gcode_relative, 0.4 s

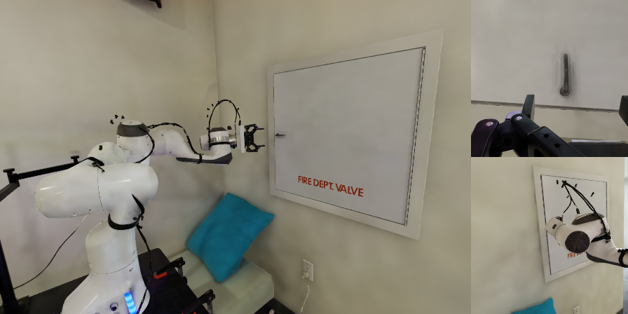R 827 292 366, 93 -36 2, 0 -5 -100, 87. Camera -68 -633 526, 59 78 -20, 79 -61 -5

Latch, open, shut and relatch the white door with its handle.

G91 G1 X0.3 Y0.3 Z0.5 A-0.2 B0.0 C0.1 S86.1
